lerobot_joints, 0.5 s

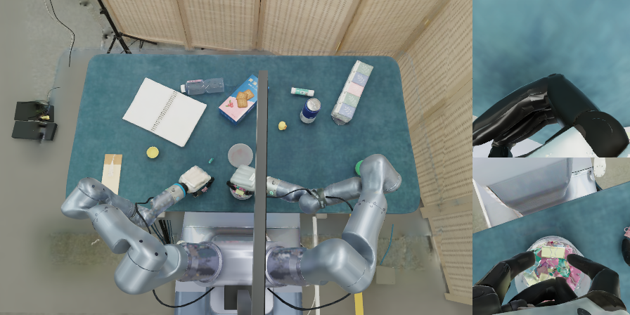R joints 56 -85 7 -109 -56 34 -43, 242 11 86, -30 9 -95, 30 95 -1, 36, tips -3 102 111, -21 132 132, -26 79 87, -42 75 79, -59 69 77. L joints -38 -86 9 -95 73 50 25, 260 152 7, -22 -22 -95, 68 -73 1, 30, tips 2 90 119, 21 120 145, 30 69 105, 44 68 91, 58 62 77. Camera 23 19 1207, 29 1 -96, 3 -100 0
{"right_j1.pos": 55.9, "right_j2.pos": -85.0, "right_j3.pos": 6.8, "right_j4.pos": -108.9, "right_j5.pos": -55.6, "right_j6.pos": 34.2, "right_j7.pos": -43.1, "right_grip.pos": 36, "right_thumb_x.pos": -2.7, "right_thumb_y.pos": 101.5, "right_thumb_z.pos": 111.0, "right_index_x.pos": -21.2, "right_index_y.pos": 132.1, "right_index_z.pos": 132.2, "right_middle_x.pos": -25.9, "right_middle_y.pos": 78.5, "right_middle_z.pos": 86.7, "right_ring_x.pos": -41.6, "right_ring_y.pos": 74.6, "right_ring_z.pos": 78.7, "right_little_x.pos": -58.7, "right_little_y.pos": 68.6, "right_little_z.pos": 77.4, "left_j1.pos": -37.5, "left_j2.pos": -85.9, "left_j3.pos": 9.5, "left_j4.pos": -95.1, "left_j5.pos": 73.4, "left_j6.pos": 50.3, "left_j7.pos": 25.5, "left_grip.pos": 29, "left_thumb_x.pos": 2.5, "left_thumb_y.pos": 90.5, "left_thumb_z.pos": 118.7, "left_index_x.pos": 21.2, "left_index_y.pos": 119.7, "left_index_z.pos": 144.8, "left_middle_x.pos": 29.7, "left_middle_y.pos": 68.9, "left_middle_z.pos": 105.4, "left_ring_x.pos": 44.0, "left_ring_y.pos": 67.9, "left_ring_z.pos": 90.9, "left_little_x.pos": 58.1, "left_little_y.pos": 62.2, "left_little_z.pos": 76.7}

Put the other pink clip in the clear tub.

{"right_j1.pos": 39.3, "right_j2.pos": -66.3, "right_j3.pos": 4.3, "right_j4.pos": -116.8, "right_j5.pos": -87.4, "right_j6.pos": 32.9, "right_j7.pos": -26.5, "right_grip.pos": 42, "right_thumb_x.pos": -2.4, "right_thumb_y.pos": 102.1, "right_thumb_z.pos": 110.2, "right_index_x.pos": -21.1, "right_index_y.pos": 131.4, "right_index_z.pos": 132.2, "right_middle_x.pos": -25.9, "right_middle_y.pos": 78.5, "right_middle_z.pos": 86.7, "right_ring_x.pos": -41.6, "right_ring_y.pos": 74.6, "right_ring_z.pos": 78.7, "right_little_x.pos": -58.7, "right_little_y.pos": 68.6, "right_little_z.pos": 77.4, "left_j1.pos": -38.0, "left_j2.pos": -84.4, "left_j3.pos": 9.2, "left_j4.pos": -97.7, "left_j5.pos": 72.0, "left_j6.pos": 50.1, "left_j7.pos": 26.9, "left_grip.pos": 0, "left_thumb_x.pos": 1.6, "left_thumb_y.pos": 93.1, "left_thumb_z.pos": 114.8, "left_index_x.pos": 21.0, "left_index_y.pos": 116.0, "left_index_z.pos": 143.8, "left_middle_x.pos": 29.7, "left_middle_y.pos": 68.9, "left_middle_z.pos": 105.4, "left_ring_x.pos": 44.0, "left_ring_y.pos": 67.9, "left_ring_z.pos": 90.9, "left_little_x.pos": 58.1, "left_little_y.pos": 62.2, "left_little_z.pos": 76.7}
